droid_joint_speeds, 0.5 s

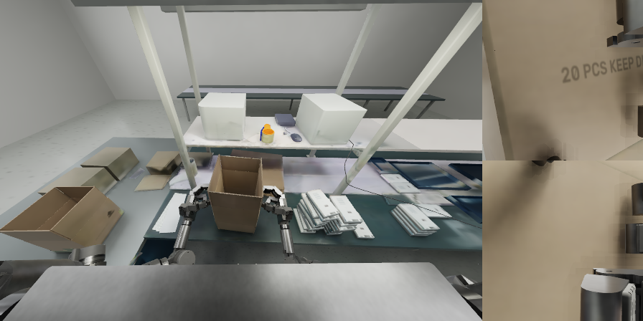R joints -93 100 -142 40 -129 -78 49, 445 -110 266, 19 95 26, -93 8 35, 58, tips -59 -57 142, -75 -126 141, -48 -138 137, -5 -90 65. L joints -104 -83 -25 55 106 -65 -45, 457 149 270, -1 -96 26, 97 -8 -25, 62, tips -58 78 132, -69 144 127, -51 180 130, -11 105 32. Torso joints 45. Base. Camera 56 1 860, 76 -1 -65, -1 -100 0

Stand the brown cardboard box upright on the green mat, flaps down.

[0.03, 0.04, 0.02, -0.12, -0.02, -0.06, 0.06, 0.50, 0.000, 0.000, 0.000, 0.000, 0.000, 0.000, 0.000, 0.000, 0.000, 0.000, 0.000, 0.000, 0.00, -0.02, 0.00, -0.07, 0.02, -0.02, -0.04, 0.52, 0.000, 0.000, 0.000, 0.000, 0.000, 0.000, 0.000, 0.000, 0.000, 0.000, 0.000, 0.000, 0.000, 0.000, 0.000, 0.000]
